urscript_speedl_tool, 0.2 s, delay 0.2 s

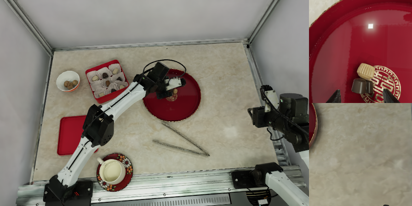R 398 720 280, -10 78 62, 99 1 15, 44. L 76 883 455, 52 81 26, 17 21 -96, 48. Camera 927, 0 92 40, 100 0 0

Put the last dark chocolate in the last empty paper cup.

speedl(in_tool([0.000, 0.000, 0.000, 0.00, 0.00, 0.00]), a=5) # right
rq_move(132) # right
speedl(in_tool([0.003, -0.004, -0.002, -0.01, 0.01, 0.02]), a=5) # left
rq_move(133) # left
